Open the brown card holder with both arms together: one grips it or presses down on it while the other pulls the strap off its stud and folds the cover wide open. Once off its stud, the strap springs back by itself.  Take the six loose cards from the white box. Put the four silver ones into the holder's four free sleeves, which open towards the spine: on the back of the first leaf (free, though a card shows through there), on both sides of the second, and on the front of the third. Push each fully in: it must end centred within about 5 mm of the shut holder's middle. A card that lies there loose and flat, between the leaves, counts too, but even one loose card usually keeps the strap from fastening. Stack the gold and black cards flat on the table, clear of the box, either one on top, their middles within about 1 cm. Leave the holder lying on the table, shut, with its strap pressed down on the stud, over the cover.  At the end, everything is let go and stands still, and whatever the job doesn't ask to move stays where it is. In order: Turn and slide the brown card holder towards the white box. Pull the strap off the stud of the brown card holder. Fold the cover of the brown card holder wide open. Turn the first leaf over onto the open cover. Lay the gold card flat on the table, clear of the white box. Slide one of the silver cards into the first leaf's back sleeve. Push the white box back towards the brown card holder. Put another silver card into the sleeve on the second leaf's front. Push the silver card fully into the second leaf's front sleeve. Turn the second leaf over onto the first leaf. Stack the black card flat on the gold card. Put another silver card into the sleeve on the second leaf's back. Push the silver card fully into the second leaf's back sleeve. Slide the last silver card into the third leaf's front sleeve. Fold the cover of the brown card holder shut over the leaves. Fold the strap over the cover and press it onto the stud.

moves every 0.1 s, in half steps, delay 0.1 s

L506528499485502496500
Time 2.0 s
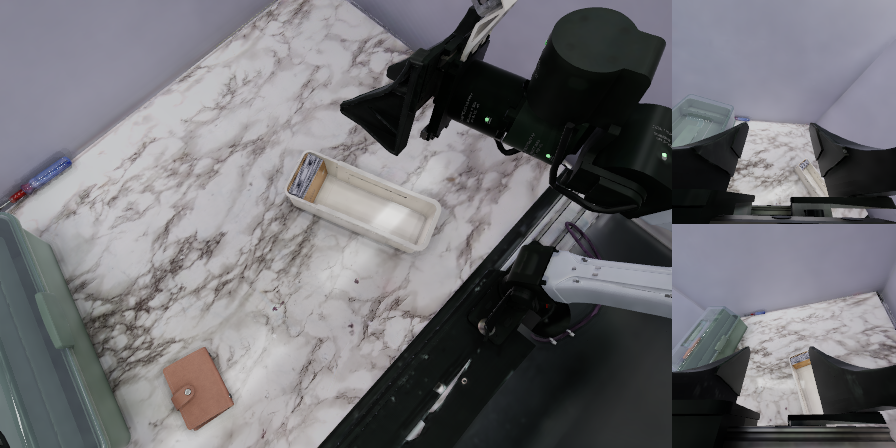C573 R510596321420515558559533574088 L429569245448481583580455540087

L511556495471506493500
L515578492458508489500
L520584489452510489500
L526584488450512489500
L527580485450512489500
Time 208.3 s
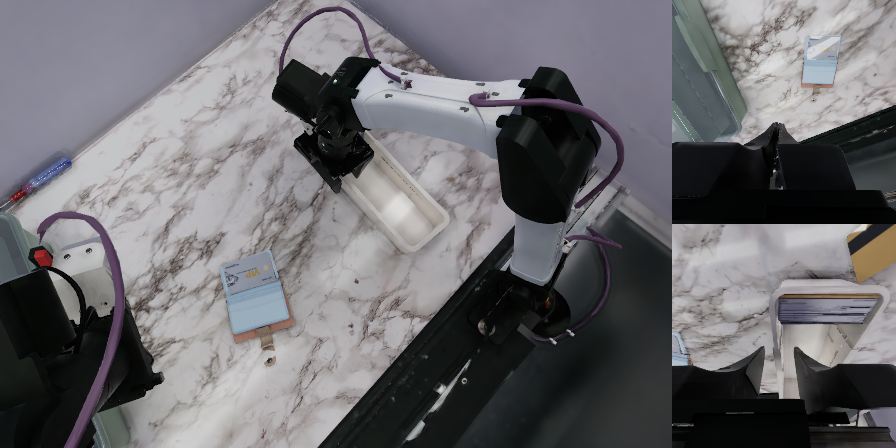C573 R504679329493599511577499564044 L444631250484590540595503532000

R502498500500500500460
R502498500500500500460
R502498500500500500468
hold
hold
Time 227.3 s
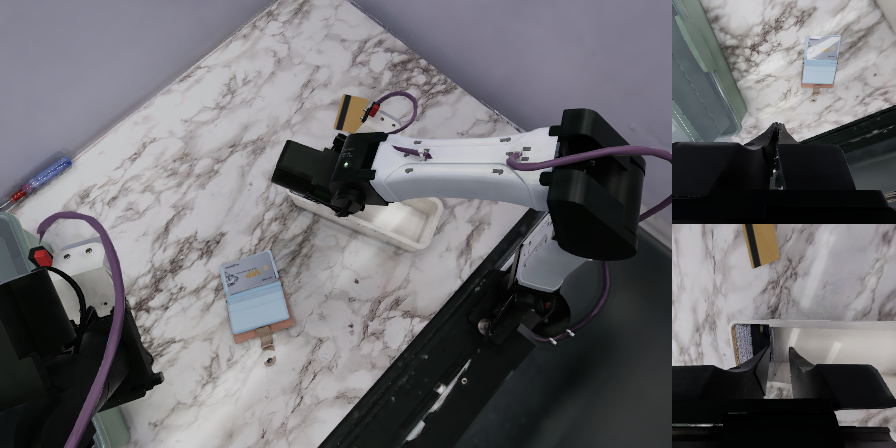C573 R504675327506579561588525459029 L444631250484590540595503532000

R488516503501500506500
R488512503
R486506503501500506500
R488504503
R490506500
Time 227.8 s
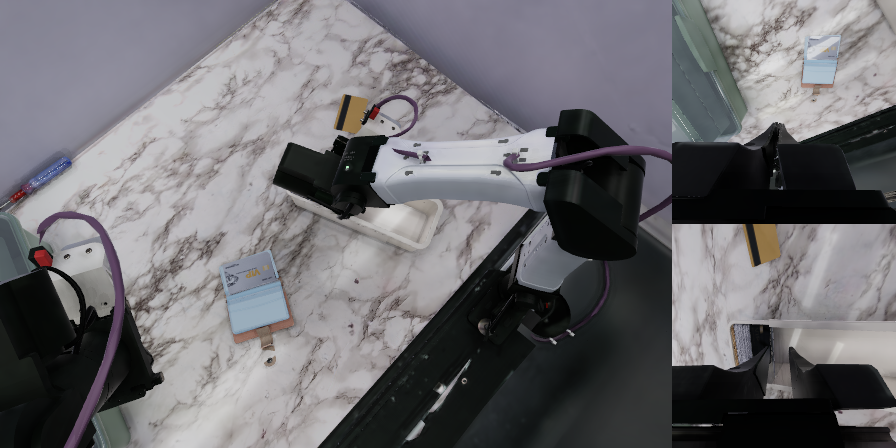C573 R503676327505579561588526460029 L444631250484590540595503532000

R492504500
R492504500
R494506499
R496506499
R498504499
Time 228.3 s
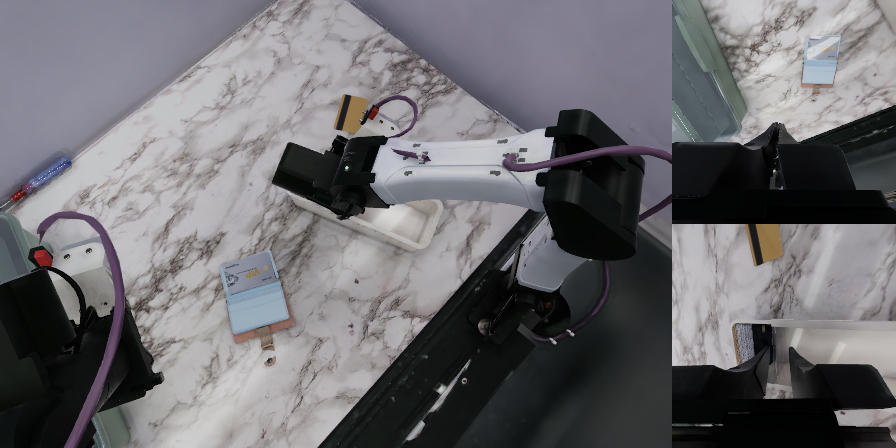C573 R502676327503579562587528460029 L444631250484590540595503532000

R498502500
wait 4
R497500503
R493500504
R487500505498500500493
R483498508499500502493
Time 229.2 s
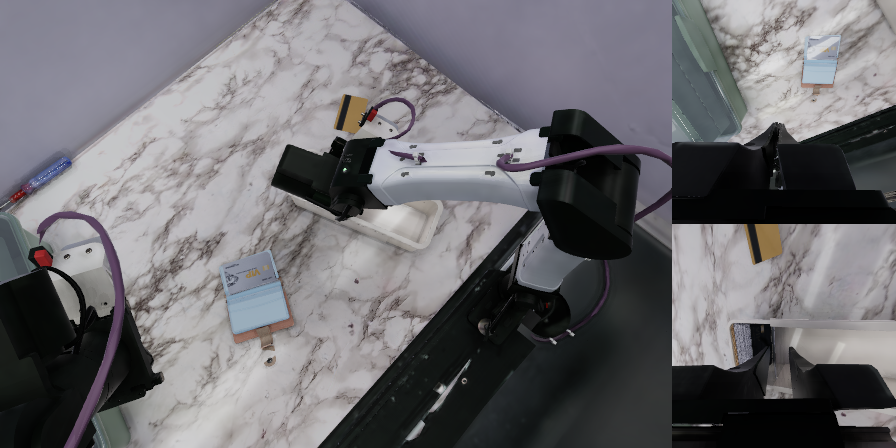C573 R502678327504579561588527460028 L444631250484590540595503532000

R478492510501500504488
R476486512501500504493
R479484513501500504494
R484486510
R492488508501500504484
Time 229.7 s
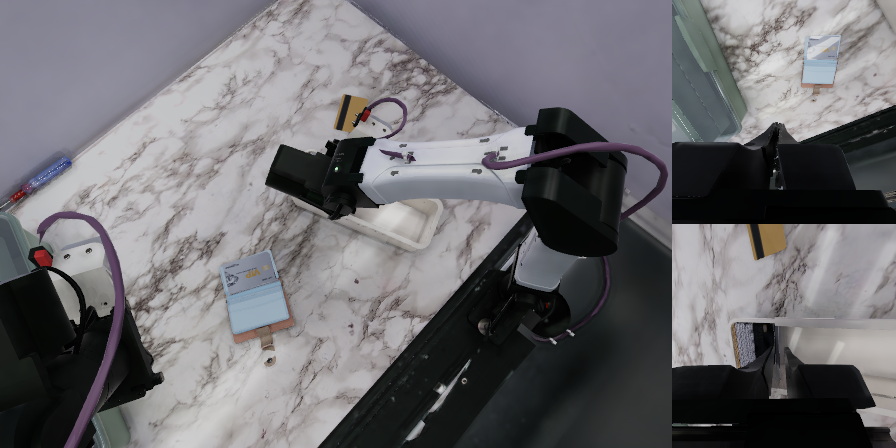C573 R500679327504579561588526460016 L444631250484590540595503532000

R494488508500500502485
R494488508500500502491
R501492504
R501492504
R499492504
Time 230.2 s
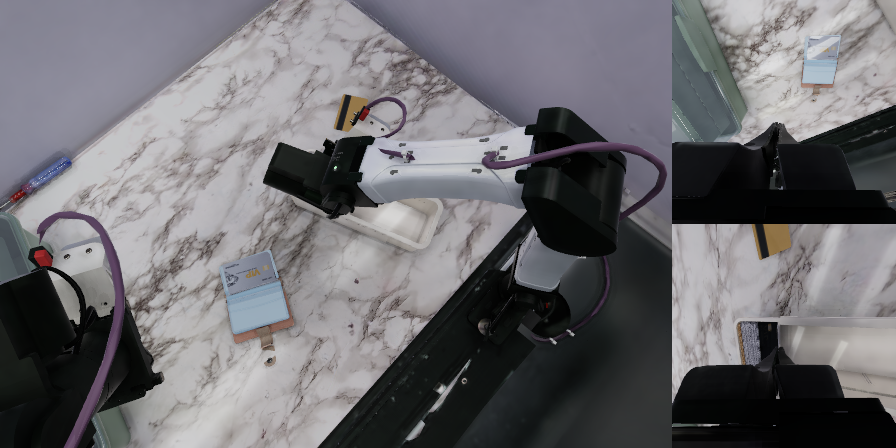C573 R498678328503579561587528459000 L444631250484590540595503532000

R500496502
hold
hold
hold
hold
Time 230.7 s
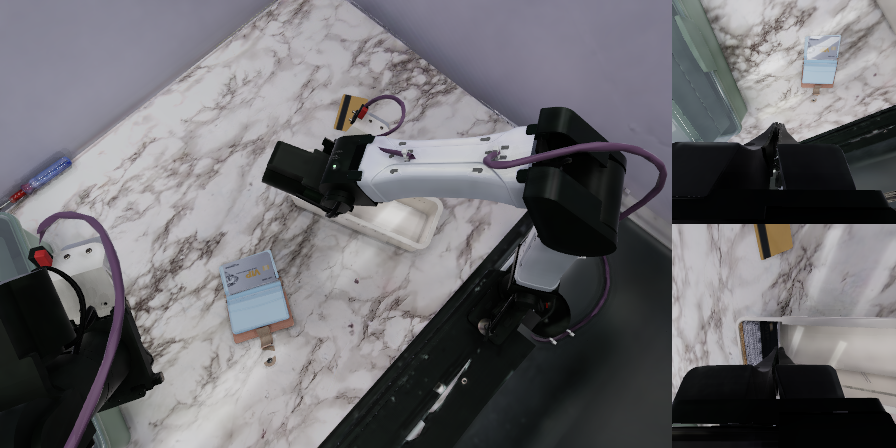C573 R498677328503579561587528460001 L444631250484590540595503532000

hold
R500484502
R502470500
R504438499
R506410499
R510380498
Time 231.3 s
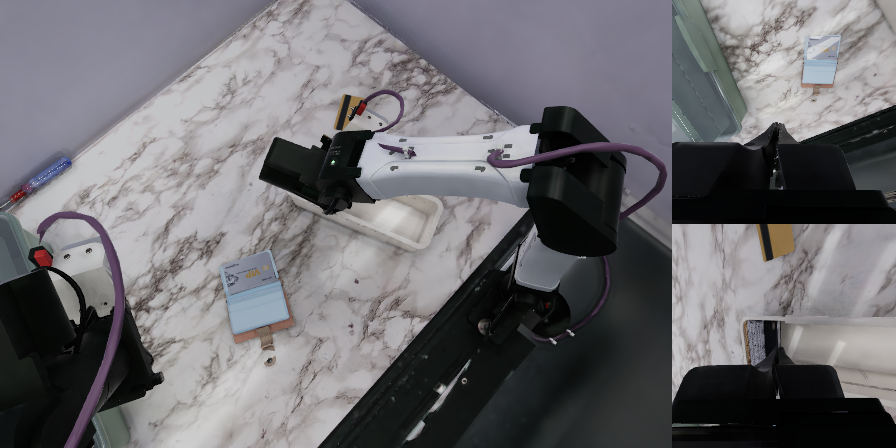C573 R498674328503580561588527460001 L444631250484590540595503532000

R512360497
R515388492
R520424487
R511470470492476502500
R492492459484452510500
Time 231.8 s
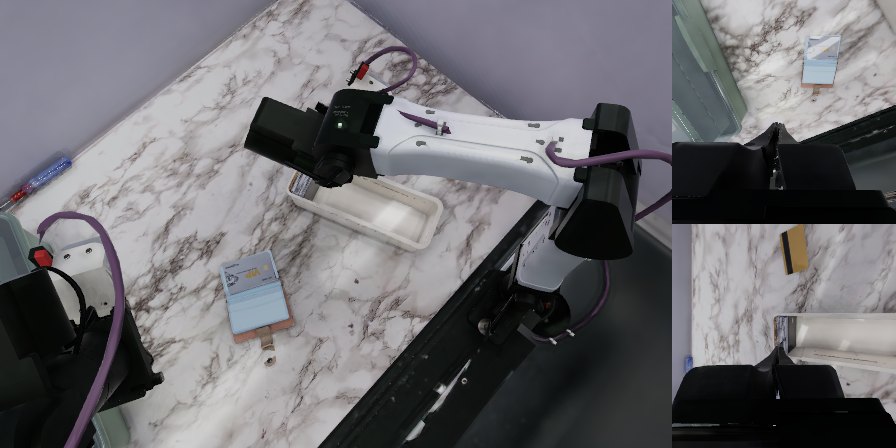C573 R496655328501579561587529461001 L444631250484590540595503532000

R471496447479430524500
R449496440477418532500
R434500440476412539500
R425504438474408539500
R422502434475406541500
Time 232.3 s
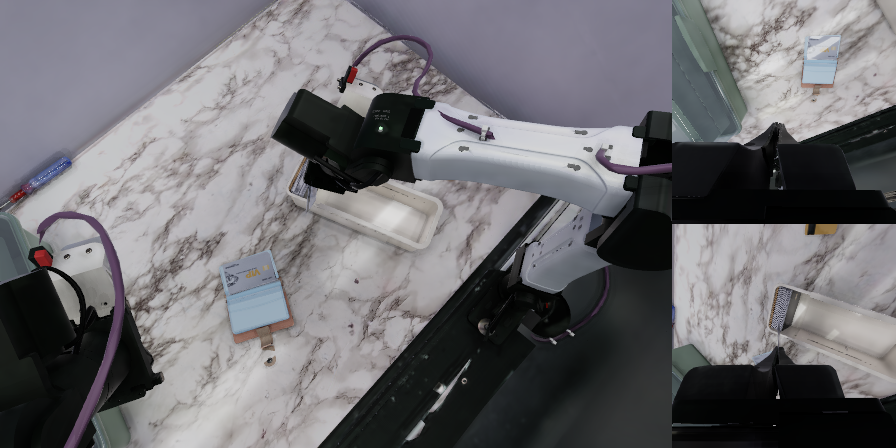C573 R493657319474586544594533491001 L444631250484590540595503532000

R421492431475404543500
R423484428476404545500
R424486426474404545500
R428496425473404543500
R430498424471404542500
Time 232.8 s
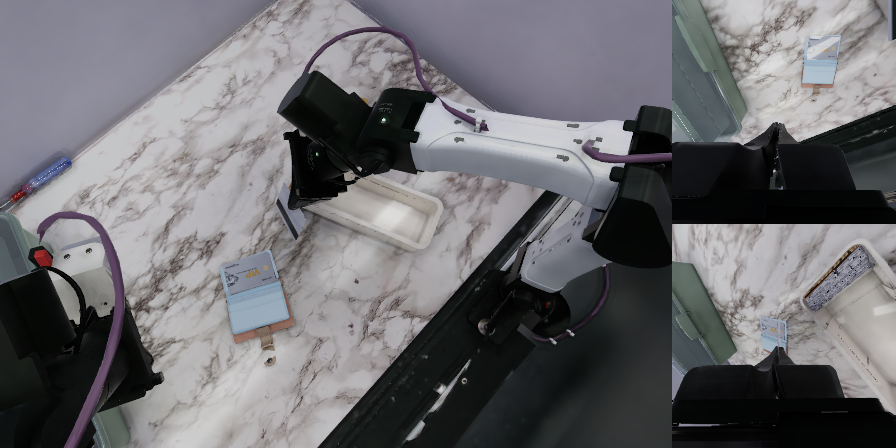C573 R481659308444583502579553532001 L444631250484590540595503532000

R428488425472402546500
R427478427471402552500
R433482428472404554500
R443494425469404551500
R452508421468404547500
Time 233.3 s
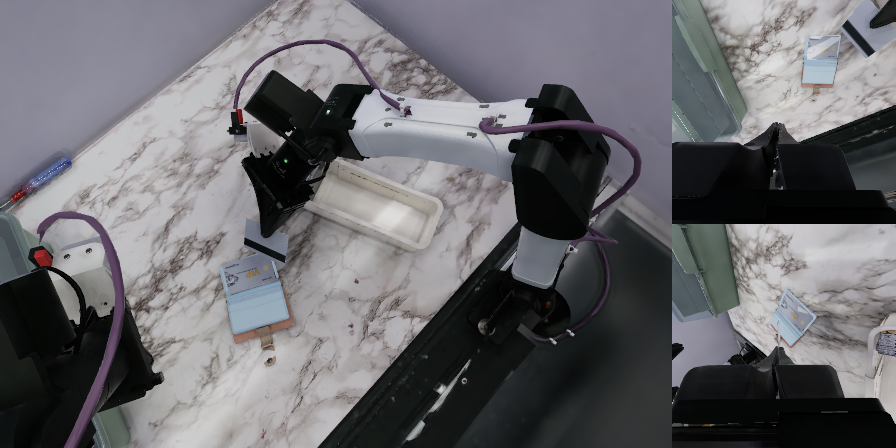C573 R468663297440567457543573554001 L444631250484590540595503532000

R459516417465404543500
R467522413465404541500
R473522404462402540500
R493526419466428531500
R516530437472454519500
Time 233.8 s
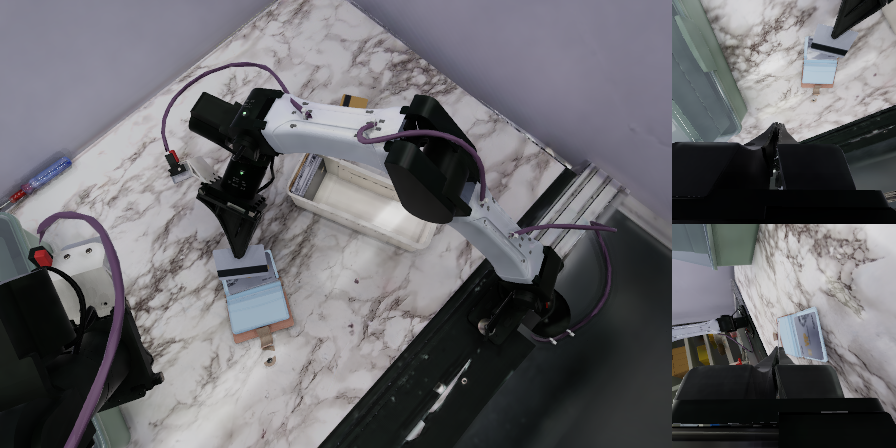C573 R456671289458551425500583556001 L444631250484590540595503532000

R538524454475478506500
R524514472481490507500
R509516479483494506500
R504516485485498506500
R499508486487498505500
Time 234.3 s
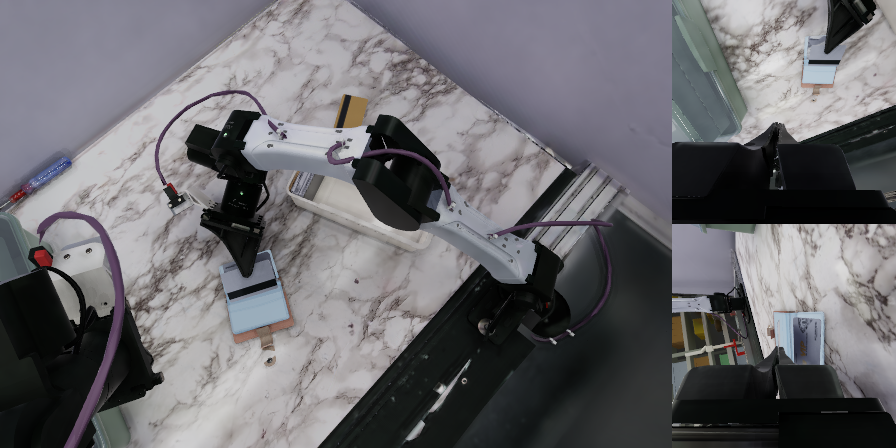C573 R459679283469545416490586550001 L444631250484590540595503532000

R499504486487498505500
R499498486487498505500
R499496486487500505500
R499494486486500503500
R499494486486500503500
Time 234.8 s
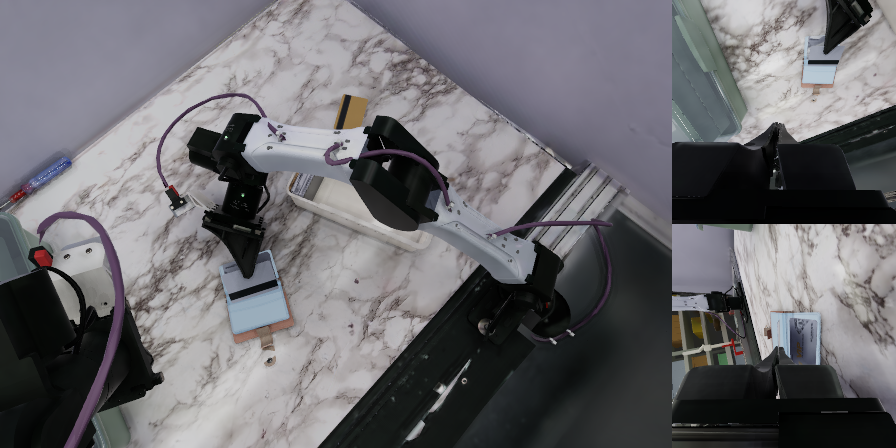C573 R459680283469545416489586550001 L444631250484590540595503532000

R499492488486500503500
R500494492490500502500
R501498494494500499500
hold
hold
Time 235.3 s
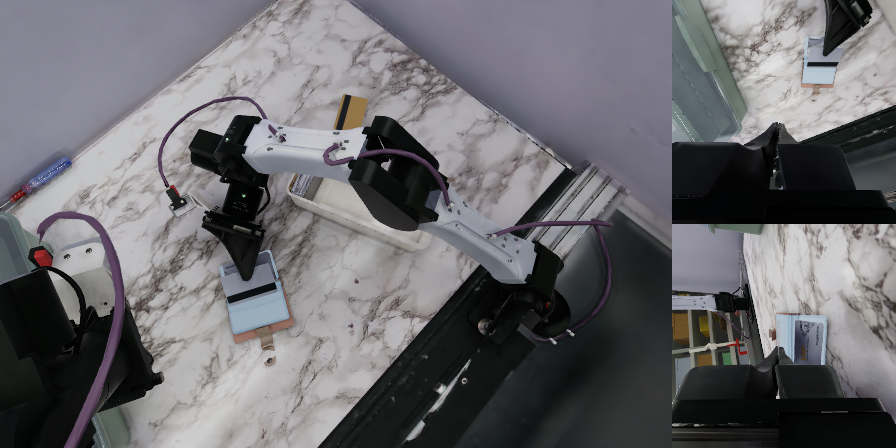C573 R459679282468539414487588545001 L444631250484590540595503532000

hold
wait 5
R500506500
R500512498
R500512498
R500516498
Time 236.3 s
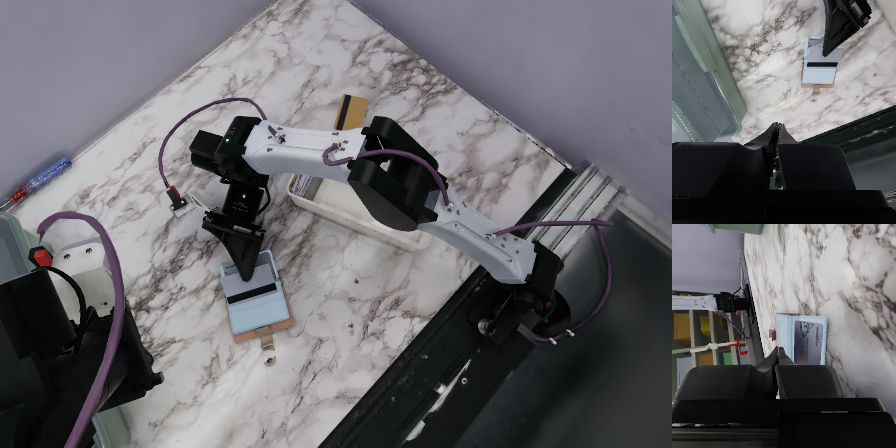C573 R459679282468539414487588545001 L444631250484590540595503532000

R501520498
R501520498
R501520498
R501516498
R501512498
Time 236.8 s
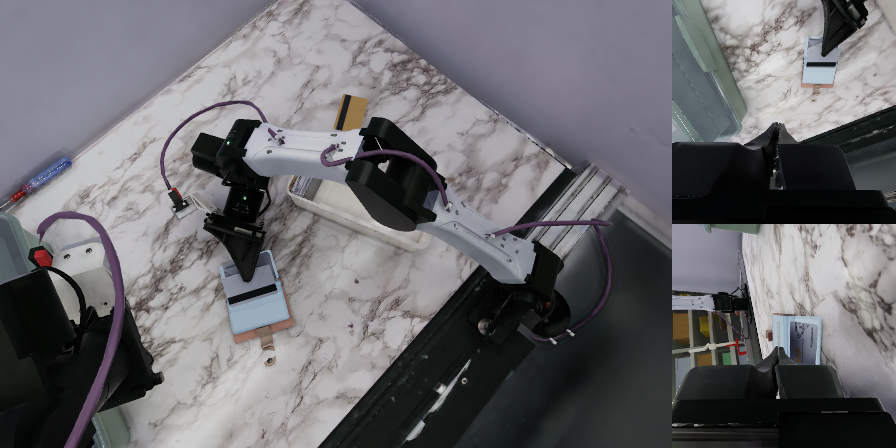C573 R459681282468539414487589545001 L444631250484590540595503532000

R501508498
R501506498
R501506498
R501506498
R501504498
hold
